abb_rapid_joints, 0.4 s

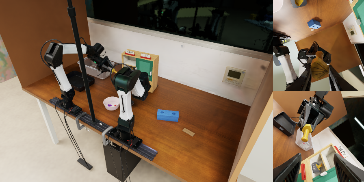R joints 7 88 26 78 -69 -40, 289 -57 259, 24 97 10, 53 -22 82, 58. L joints -4 81 63 -46 63 -95, 285 74 254, 12 -91 -40, 93 -4 37, 30. Camera -598 -742 901, 67 47 -57, 57 -82 -1
T_ROB_R: MoveAbsJ [6.8,88.2,26.4,77.8,-68.7,-40.1], vmax, fine, tool0;
T_ROB_R: g_MoveTo 58.5;
T_ROB_L: MoveAbsJ [-4.0,81.0,63.4,-45.9,63.0,-95.0], vmax, fine, tool0;
T_ROB_L: g_MoveTo 29.6;

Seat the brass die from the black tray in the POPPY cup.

T_ROB_R: g_MoveTo 57.9;
T_ROB_L: MoveAbsJ [-7.0,86.1,67.6,-43.9,70.4,-103.2], vmax, fine, tool0;
T_ROB_L: g_MoveTo 0.0;
